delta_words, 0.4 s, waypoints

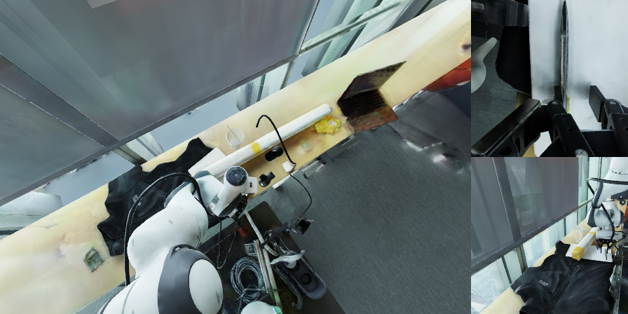R 19 951 145, 1 100 0, -69 1 72, 34. Camera 986, 2 94 33, 100 -2 0

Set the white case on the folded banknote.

R left 1 up 23 away 3 tipright 1 close 1
